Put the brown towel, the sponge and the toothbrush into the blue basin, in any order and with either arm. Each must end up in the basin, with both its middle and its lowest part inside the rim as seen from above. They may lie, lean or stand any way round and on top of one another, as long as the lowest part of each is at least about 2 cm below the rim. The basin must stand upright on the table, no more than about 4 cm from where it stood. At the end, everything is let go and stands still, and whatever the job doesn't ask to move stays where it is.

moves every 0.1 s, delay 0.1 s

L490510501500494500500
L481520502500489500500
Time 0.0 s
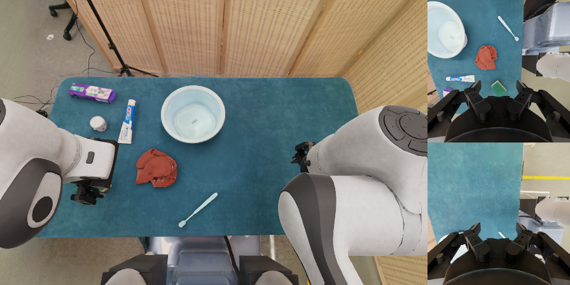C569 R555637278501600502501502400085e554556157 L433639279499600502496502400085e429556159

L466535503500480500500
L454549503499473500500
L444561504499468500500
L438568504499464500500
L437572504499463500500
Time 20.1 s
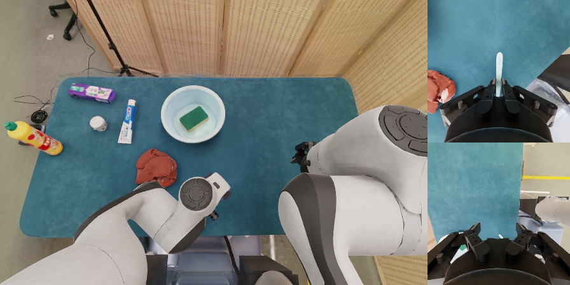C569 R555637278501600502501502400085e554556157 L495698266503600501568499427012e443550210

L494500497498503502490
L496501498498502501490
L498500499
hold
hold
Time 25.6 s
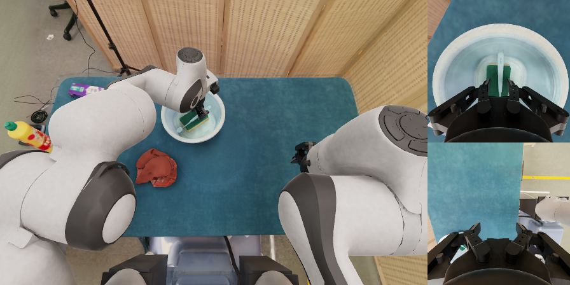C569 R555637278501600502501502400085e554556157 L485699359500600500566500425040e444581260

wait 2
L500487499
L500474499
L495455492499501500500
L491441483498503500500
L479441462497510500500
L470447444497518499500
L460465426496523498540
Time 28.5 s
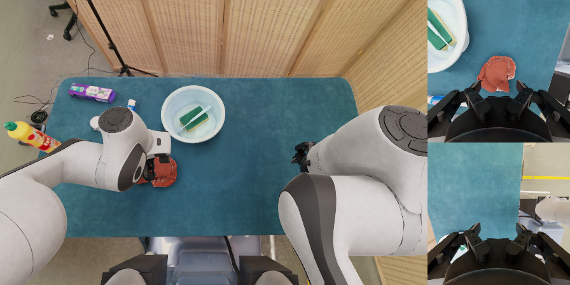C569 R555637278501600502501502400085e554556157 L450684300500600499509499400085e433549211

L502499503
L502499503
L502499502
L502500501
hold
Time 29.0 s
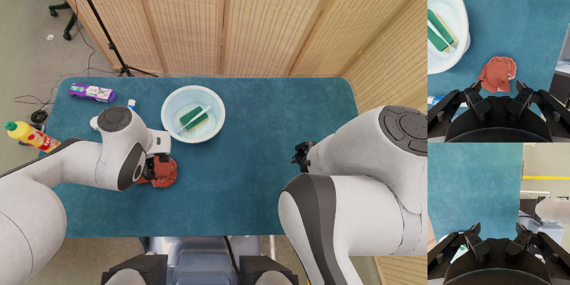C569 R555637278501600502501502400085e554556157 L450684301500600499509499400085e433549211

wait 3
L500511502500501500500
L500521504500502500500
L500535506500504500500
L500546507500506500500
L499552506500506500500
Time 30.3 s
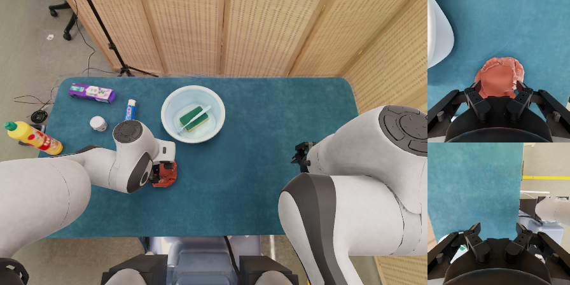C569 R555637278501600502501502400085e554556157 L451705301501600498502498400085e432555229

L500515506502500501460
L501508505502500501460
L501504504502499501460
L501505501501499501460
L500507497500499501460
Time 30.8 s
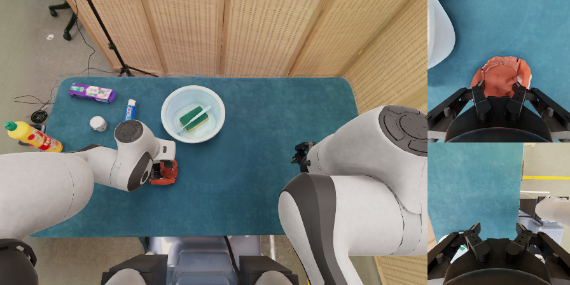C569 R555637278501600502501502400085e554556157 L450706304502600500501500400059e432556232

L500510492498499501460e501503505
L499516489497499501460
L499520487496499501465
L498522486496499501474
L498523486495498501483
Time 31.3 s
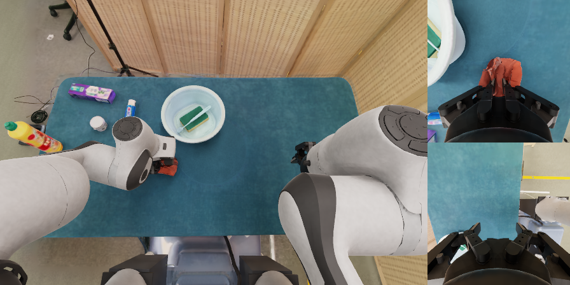C569 R555637278501600502501502400085e554556157 L451701306501600503500503400014e432554228

L498512486495498501488
L497501485495498501488
L497482485495498501488
L497462484496499501490
L498440486497500501490
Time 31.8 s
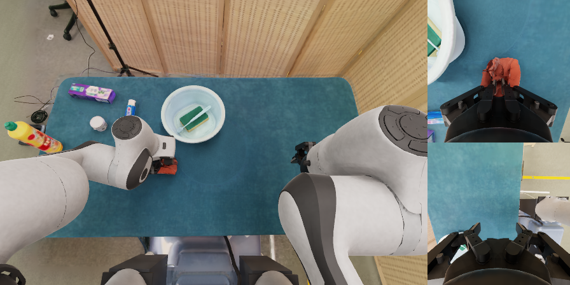C569 R555637278501600502501502400085e554556157 L451699305501600501502501400011e432553226

L497422490
L498411493
L498408495
L506417506
L514428518
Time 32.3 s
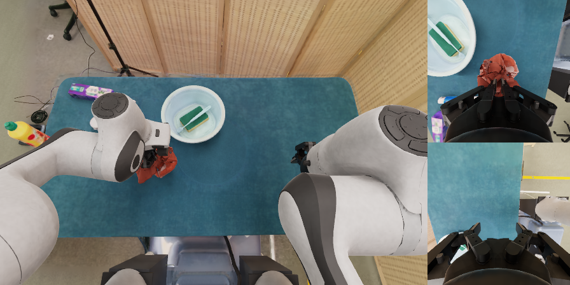C569 R555637278501600502501502400085e554556157 L451673305501600499503499400011e434548208

L521453528
L524473534
L518491525
L511502515497499501490
L505506507497498501490
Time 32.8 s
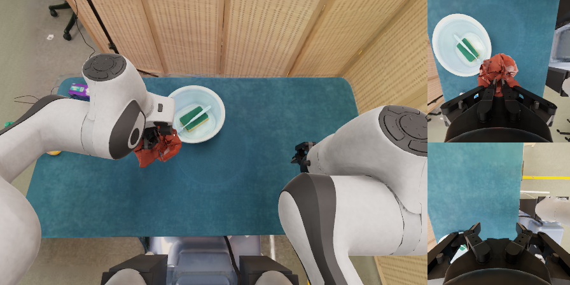C569 R555637278501600502501502400085e554556157 L457656314502600502500502400010e434548204

L501504502497498502490
L500501500498498502490
L499499500498498502490
hold
hold
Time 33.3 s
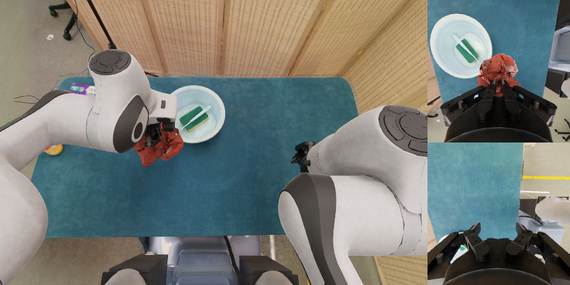C569 R555637278501600502501502400085e554556157 L458658315502600499501499400010e434548207

hold
hold
hold
hold
hold
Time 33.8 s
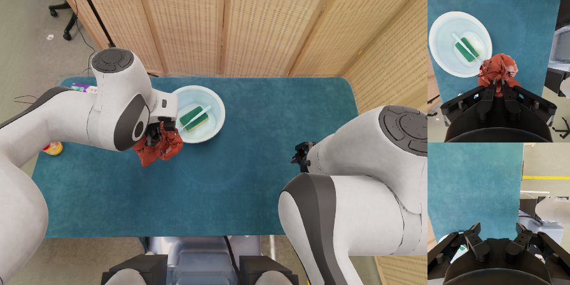C569 R555637278501600502501502400085e554556157 L458658315500600499502499400010e434548208

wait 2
L507499511
L514499522
L523499538
L530500550
L538502563
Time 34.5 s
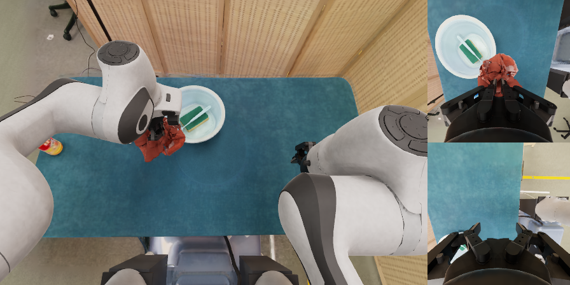C569 R555637278501600502501502400085e554556157 L461657320500600500502500400010e434550213

L544503572
L548510580
L551518585
L544538574
L537555563
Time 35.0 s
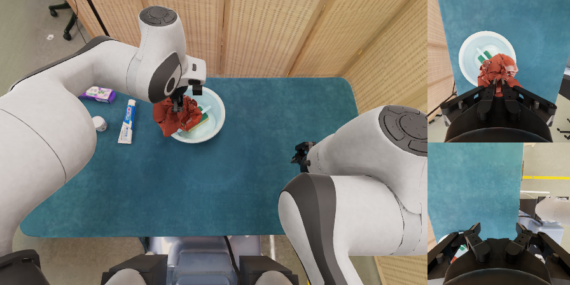C569 R555637278501600502501502400085e554556157 L476658344499600500501500400010e437558235

L524565542
L514567528
L507557519
L504546514503499498490
L504531511504500498490
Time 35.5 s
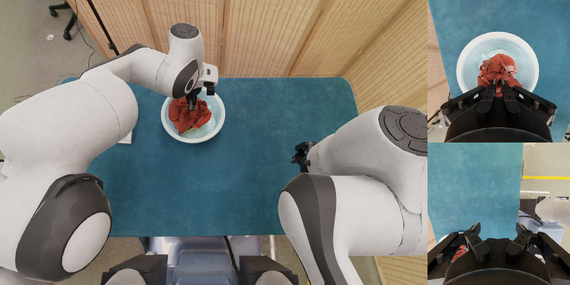C569 R555637278501600502501502400085e554556157 L482682355499600496501496400010e440573254

L504521509504500498490
L503508503503500498540
L501500498503499498540
L502498497503499498540
L502498497503500498540
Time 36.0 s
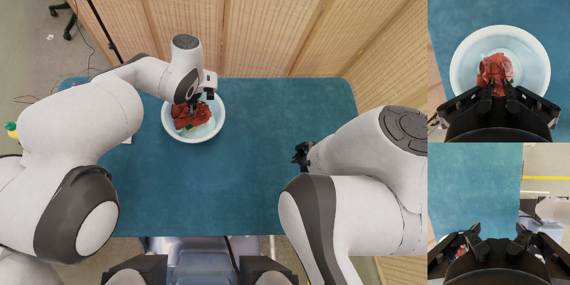C569 R555637278501600502501502400085e554556157 L482689356499600497502497400025e440577257

L501498497503500498540
L501497497503500498540
L501497498503500498539
L501496498503500498530
L500496497502500499521
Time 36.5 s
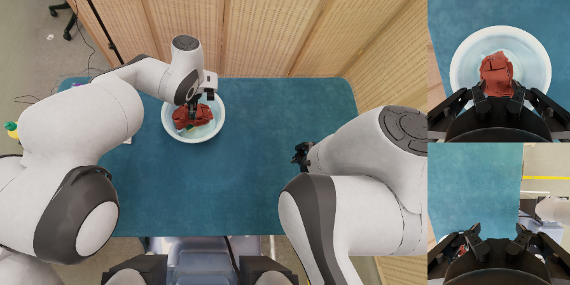C569 R555637278501600502501502400085e554556157 L483689356499600498501498400068e440576257

L499496496501500499512
L498496497
L499498499
hold
hold
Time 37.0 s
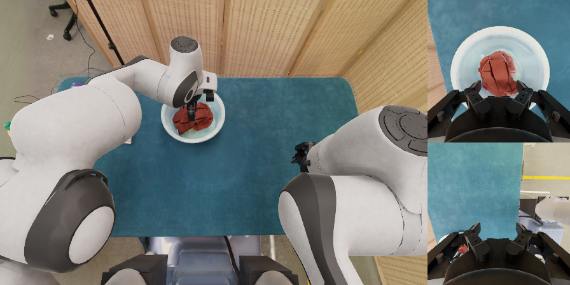C569 R555637278501600502501502400085e554556157 L482688355500600500501500400085e440575256

L502502500
L503501500
L503501501
L502501501
L501501501
L501501501
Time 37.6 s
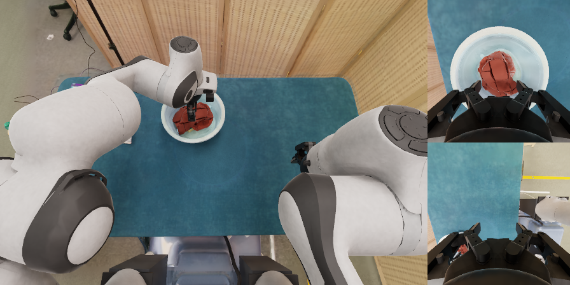C569 R555637278501600502501502400085e554556157 L482688355500600500501500400085e440575256

L501501502
L501501501
L501501502
L501501502
L501501502
L501501502
L501501502
L501500502
L500500502
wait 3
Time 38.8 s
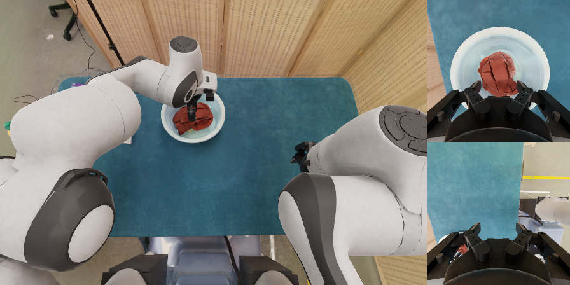C569 R555637278501600502501502400085e554556157 L483688355501600499502499400085e440575256

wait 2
L500484499
L499469499
L495445492
L489426483
L477419464
L467420447
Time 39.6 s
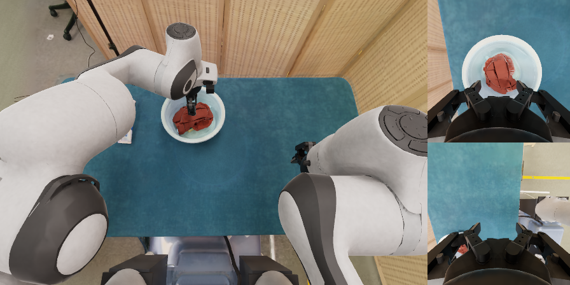C569 R555637278501600502501502400085e554556157 L483676357502600500502500400085e439571251

L455436427
L447452413498500503500
L444465407498500503500
L445472406499500503500
L453478417
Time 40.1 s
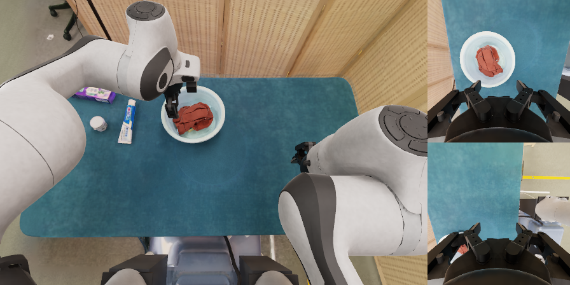C569 R555637278501600502501502400085e554556157 L470654339502600500502500400085e435555230

L460482427
L472489447
L482495464
L489499477
L492502484
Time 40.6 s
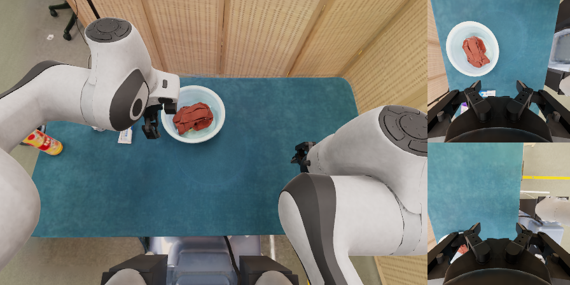C569 R555637278501600502501502400085e554556157 L460648321501600500502500400085e434549210

L493502488
L494502489
L495500491
L496498493
L498498496
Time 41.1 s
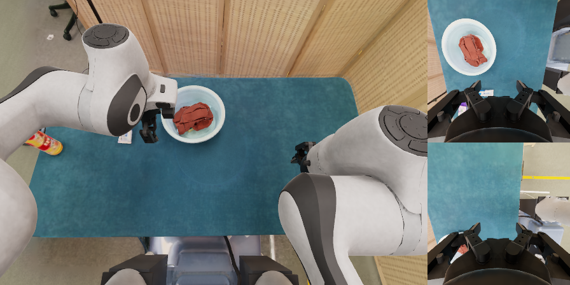C569 R555637278501600502501502400085e554556157 L458648319500600499502499400085e434548207

L500498498
hold
L502501501
L502502502
L502502502
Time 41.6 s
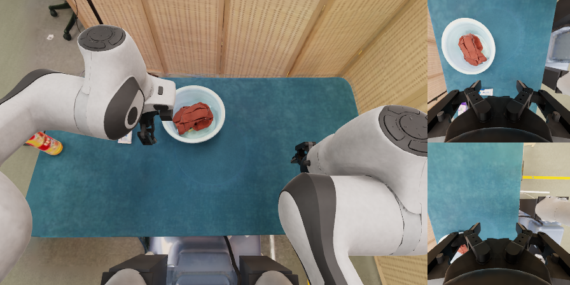C569 R555637278501600502501502400085e554556157 L458648317500600500502500400085e434548205

L502501502
L501501503
L501501503
L501501503
L501501503
L501501503
L501501503
L500500502
L500499502
L500499502
L501498501
L500499501
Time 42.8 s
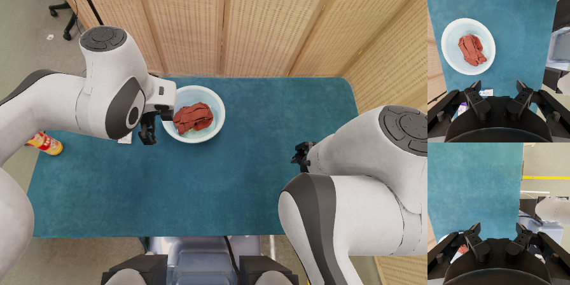C569 R555637278501600502501502400085e554556157 L458648318500600500502500400085e434548206

hold
hold
hold
hold
hold
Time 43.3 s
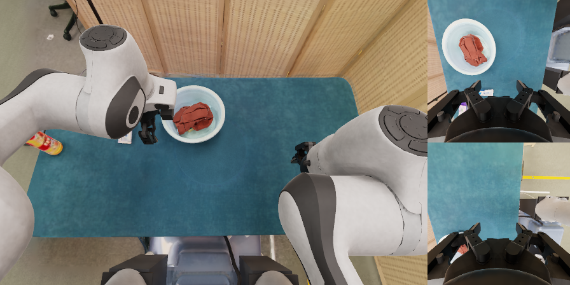C569 R555637278501600502501502400085e554556157 L458648318500600500502500400085e434548206

hold
hold
hold
hold
hold
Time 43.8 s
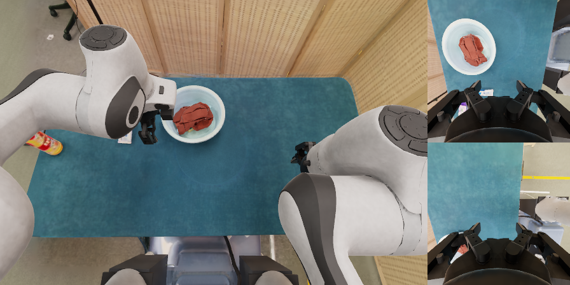C569 R555637278501600502501502400085e554556157 L458648318500600500502500400085e434548206

hold
hold
hold
hold
hold
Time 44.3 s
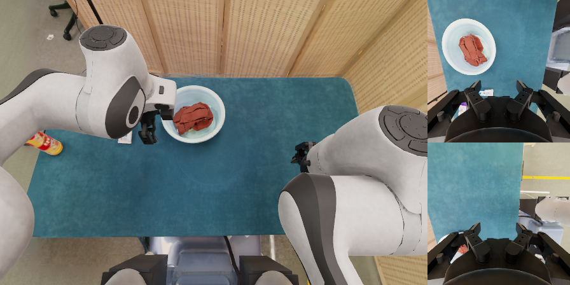C569 R555637278501600502501502400085e554556157 L458648318500600500502500400085e434548206

done
